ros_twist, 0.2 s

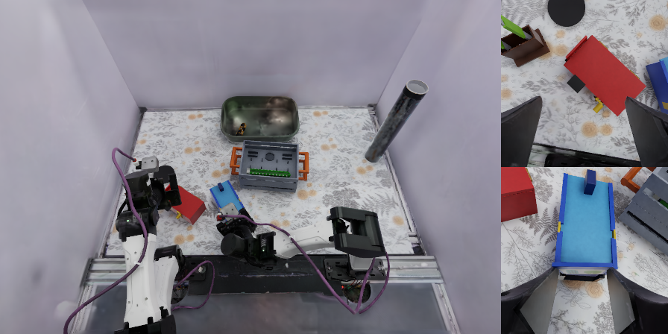R 152 104 98, 86 39 -33, 48 -85 23, 55. L 195 339 194, 75 13 -65, 17 -99 0, 93. Camera -196 38 975, 54 1 -84, 0 -100 -1

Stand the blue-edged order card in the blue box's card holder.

right_twist: {linear: {x: 0.003, y: -0.011, z: -0.013}, angular: {x: 0.22, y: 0.16, z: 0.01}}
right_gripper: {position: 0.045}
left_twist: {linear: {x: 0.000, y: 0.000, z: 0.000}, angular: {x: 0.00, y: 0.00, z: 0.00}}
left_gripper: {position: 0.094}
